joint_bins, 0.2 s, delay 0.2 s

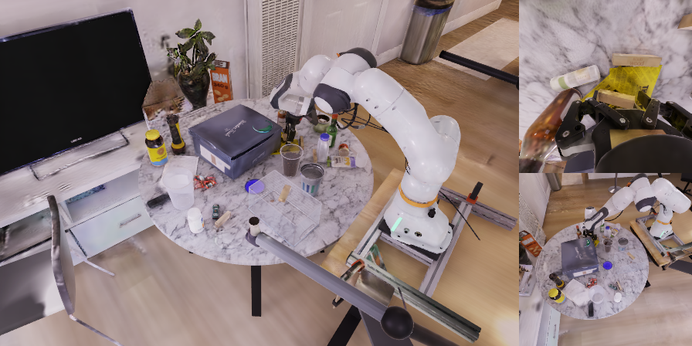R joints 11 56 -32 -97 62 141 -99, 638 -194 18, 15 12 -98, -63 78 -1, 88. Camera -80 898 1074, 45 -55 -70, -78 -63 0

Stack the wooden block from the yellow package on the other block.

128 128 128 128 128 128 128 255
